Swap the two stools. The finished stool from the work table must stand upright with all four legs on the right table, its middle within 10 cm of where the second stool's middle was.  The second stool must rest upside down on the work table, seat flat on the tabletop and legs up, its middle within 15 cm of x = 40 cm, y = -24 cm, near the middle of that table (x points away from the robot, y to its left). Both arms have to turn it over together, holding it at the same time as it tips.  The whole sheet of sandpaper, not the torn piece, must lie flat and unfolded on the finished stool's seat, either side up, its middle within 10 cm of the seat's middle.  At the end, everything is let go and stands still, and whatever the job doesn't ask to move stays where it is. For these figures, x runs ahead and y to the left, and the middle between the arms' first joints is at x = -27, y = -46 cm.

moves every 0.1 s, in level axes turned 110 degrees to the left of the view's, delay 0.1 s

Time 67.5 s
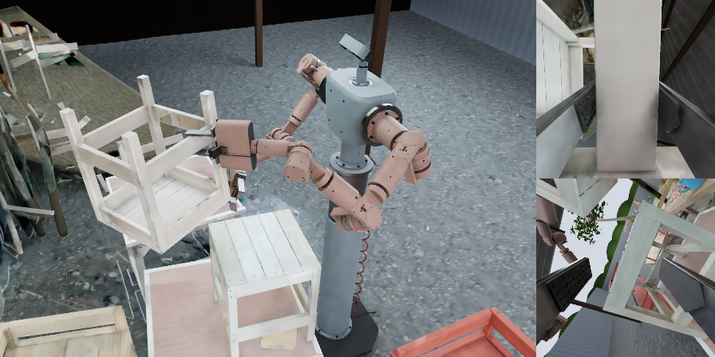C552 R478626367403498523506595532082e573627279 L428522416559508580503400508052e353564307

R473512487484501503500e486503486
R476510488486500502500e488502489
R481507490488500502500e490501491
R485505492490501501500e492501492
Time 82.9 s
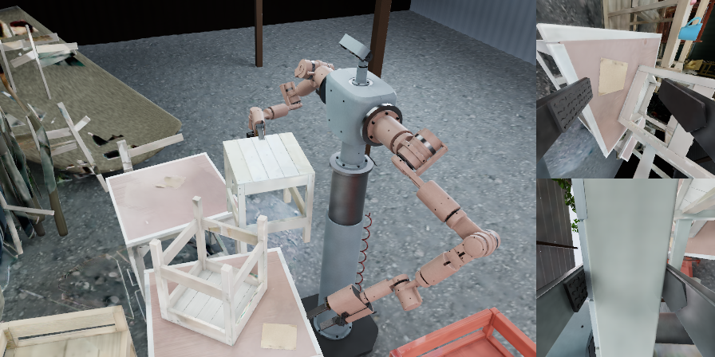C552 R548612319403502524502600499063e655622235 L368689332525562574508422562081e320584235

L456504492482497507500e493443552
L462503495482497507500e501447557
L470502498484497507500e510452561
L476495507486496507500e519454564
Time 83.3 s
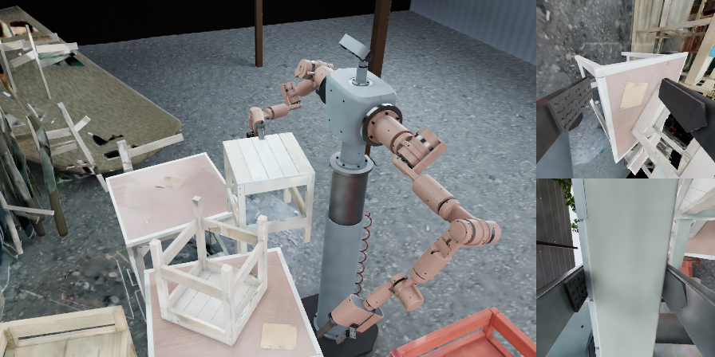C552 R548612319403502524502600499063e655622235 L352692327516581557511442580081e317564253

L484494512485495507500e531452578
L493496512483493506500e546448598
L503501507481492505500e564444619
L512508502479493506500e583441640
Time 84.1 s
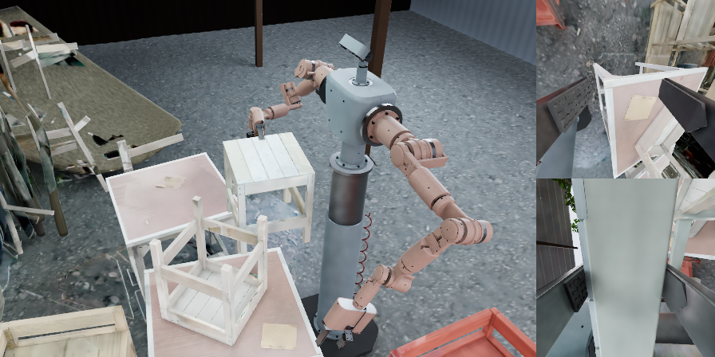C552 R548612319403502524502600499063e655622235 L348693330505590544507456589081e318562260

L556525495467495516500e685438715
L567531491464495517500e703442724
L578536487462494518500e720447731
L587541483460494519500e734451737
L595544479458493519500e746455740
L595544479458493519500e746454740
L595544479459493519500e746454740
L595544479458493519500e746454740
L595544479459493519500e746454740
L595544479458493519500e746454740
L595544479458493519500e746454740
L595544479458493519500e746454740
L595544479458493519500e746454740
L595544479459493519500e746454740
L595544479458493519500e746454740
L595544479458493519500e746455740
L595544479458493519500e746454740
L595544479459493519500e746454740
L595544479458493519500e746454740
L595544479458493519500e746454740
L595544479458493519500e746454740
L595544479458493519500e746454740
L595544479458493519500e746454740
L595544479458493519500e746454740
L595544479459493519500e746454740
L595544479459493519500e746454740
L595544479458493519500e746454740
L595544479458493519500e746454740
L595544479458493519500e746454740
L595544479458493519500e746454740
L595544479459493519500e746454740
L595544479458493519500e746454740
L595544479458493519500e746454740
L595544479458493519500e746454740
L595544479458493519500e746454740
L595544479458493519500e746454740
L595544479459493519500e746454740
L595544479459493519500e746454740
L595544479458493519500e746454740
L595544479458493519500e746454740
L595544479458493519500e746454740
L595544479459493519500e746454740
L595544479458493519500e746454740
L595544479459493519500e746455740
L601547476457493520500e754457743
L604549474457493520500e760459744
L606549473457493520500e761460745
L606549473457493520500e761459745
L606549473457493520500e761459745
L606549473457493520500e761459745
L606549473456493520500e761459745
L606549473456493520500e761459745
L606550473456493520500e761459745
L606549473456493520500e761459745
L606549473457493520500e761459745
L606549473456493520500e761459745
L606550473456493520500e761459745
L606549473456493520500e761459745
L606549473456493520500e761459745
L606549473457493520500e761459745
L606550473456493520500e761460745
L606549474457493520500e761459745
L606550473456493520500e761460745
L606549473457493520500e761459745
L606549473457493520500e761459745
L606549473457493520500e761459745
L606550473456493520500e761459745
L606550473456493520500e761459745
L606549473456493520500e761459745
L606549473456493520500e761459745
L606549473456493520500e761459745
L606549473457493520500e761459745
L606550473456493520500e761460745
L499500503500498500500e500502500
L497500511502493498500e501507501
L494501522504485496500e502513502
L492502532505478494500e503521503
L490502539506472492500e505527504
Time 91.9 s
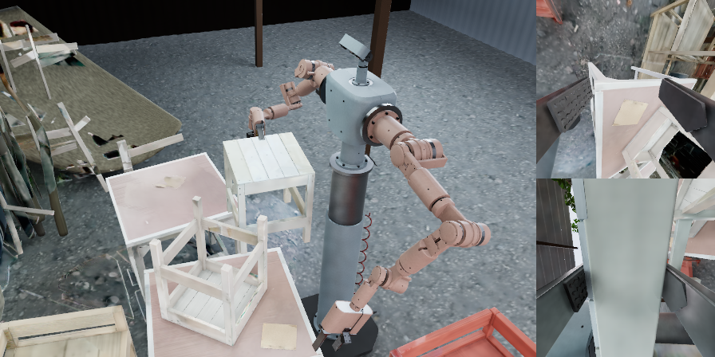C552 R548612319403502524502600499063e655622235 L346693336501588547491453588081e318566260

L489502542507466489500e508531506
L488504541508461487500e511535508
L489506538507457485500e514538510
L493509532506455482500e518540512
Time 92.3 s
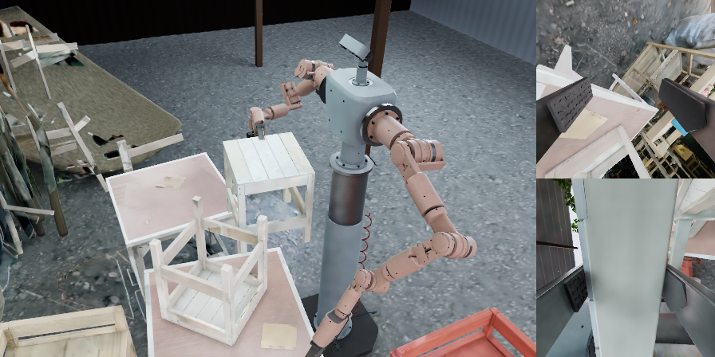C552 R548612319403502524502600499063e655622235 L340695352488584553441451564081e322578263

L499513525506453480500e521540513
L506518517504452479500e525540516
L516522508501452478500e529539518
L526523501499453478500e531536519
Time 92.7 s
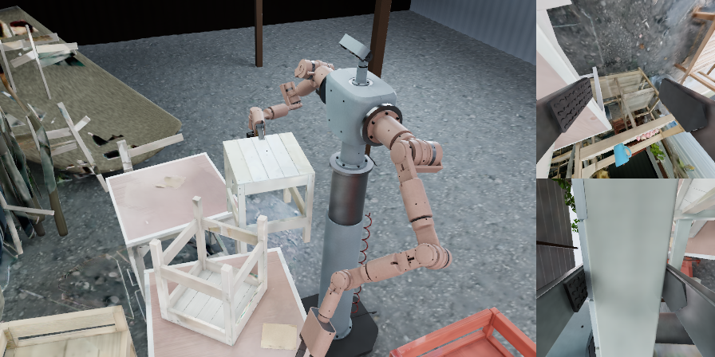C552 R548612319403502524502600499063e655622235 L339701360476585546404471503081e331594268

L537525494497454478500e533533519
L547524489495457479500e534530519
L555521485492461480500e534526518
L560517483491466481500e533521517
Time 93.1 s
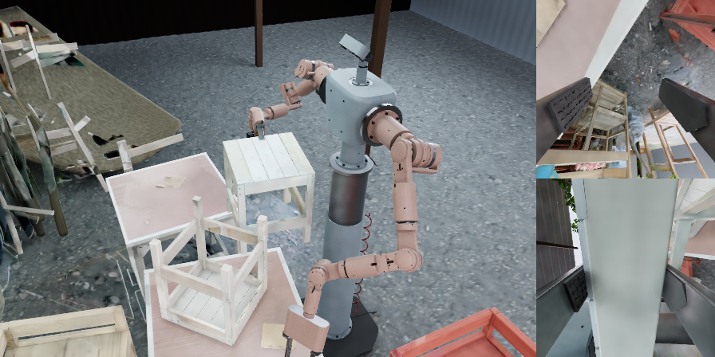C552 R548612319403502524502600499063e655622235 L353710357478594525419497441081e343607275

L560512483491470483500e530517515
L556508483490475486500e527514513
L549504485491481489500e523510511
L538502490494487492500e517507508
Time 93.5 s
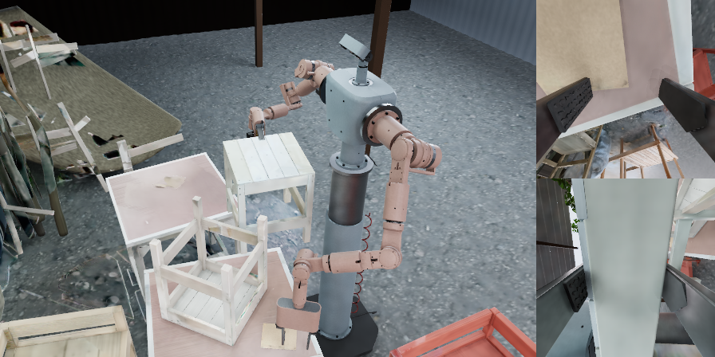C552 R548612319403502524502600499063e655622235 L375715349493600505450501413081e355614281

L522501494496493495500e510504504
L509500498498497498500e505502502
L503499500
L500500500
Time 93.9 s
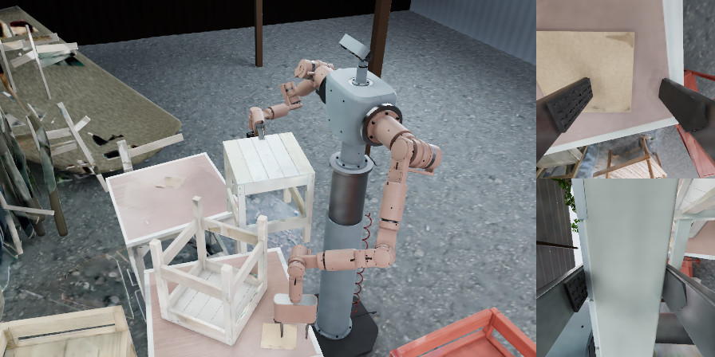C552 R548612319403502524502600499063e655622235 L383716347499600500459500409081e359615283

hold
hold
L501503501e502501501
L502510503500501500500e507502503
L503511503e508503504
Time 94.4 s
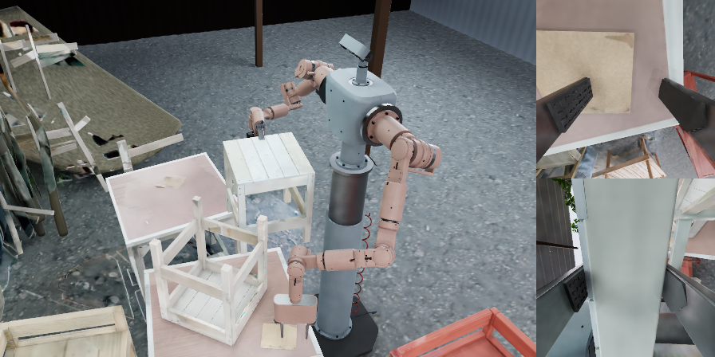C552 R548612319403502524502600499063e655622235 L383717347499600499459499409081e360616283

L503506502e505502502
L501501501
hold
hold
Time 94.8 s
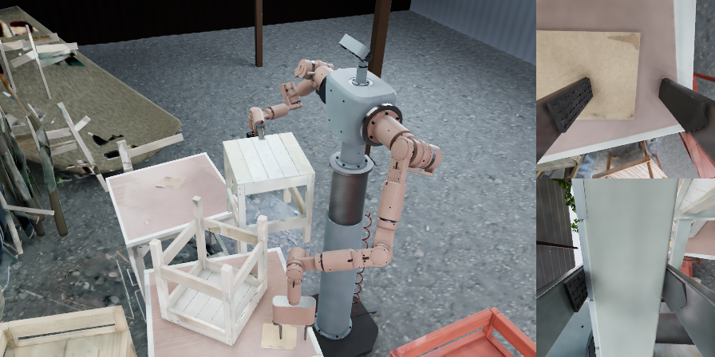C552 R548612319403502524502600499063e655622235 L384719347500600499459499409081e361616284

hold
hold
hold
L500501500
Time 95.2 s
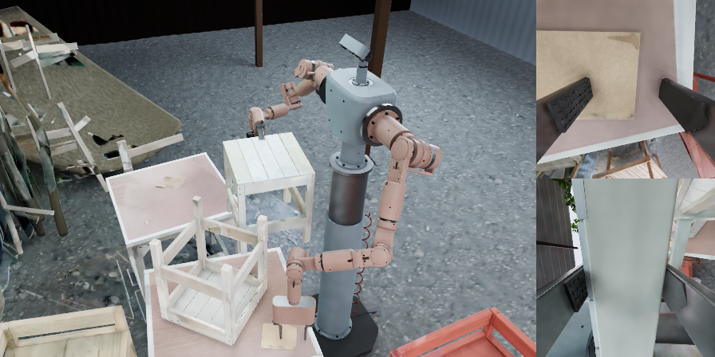C552 R548612319403502524502600499063e655622235 L384719347500600499459499409081e361616284

L500502500
hold
L501502500500500500460
L501502500500500500460
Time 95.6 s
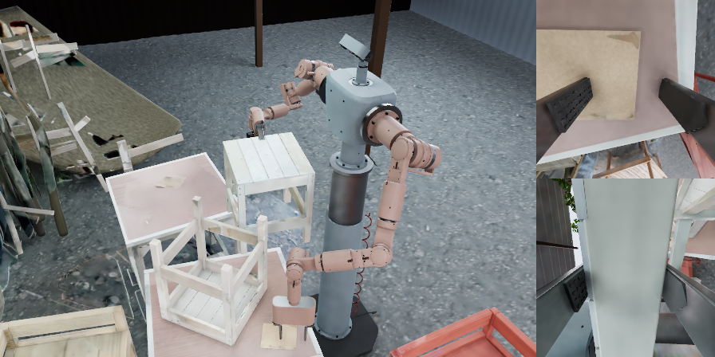C552 R548612319403502524502600499063e655622235 L384719347499600499459499409070e362616284

L500501500500500500460
L500501500500500500460
L500501499500500500469
L500500499500500500487
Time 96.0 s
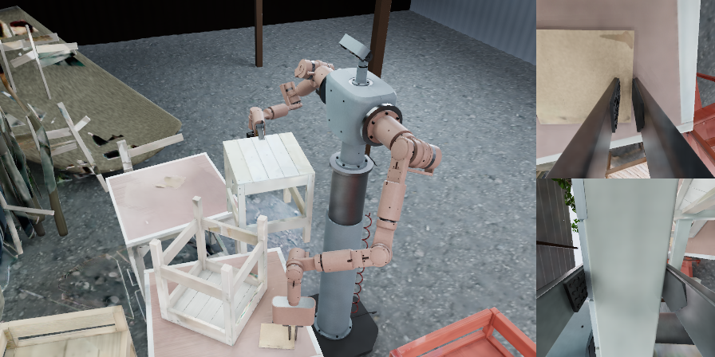C552 R548612319403502524502600499063e655622235 L384719348499600500459499409008e362617284

L500500500500500500492
L500500500500500500492
L500500500500500500492
hold
L501501500
L500502500
hold
L500500500
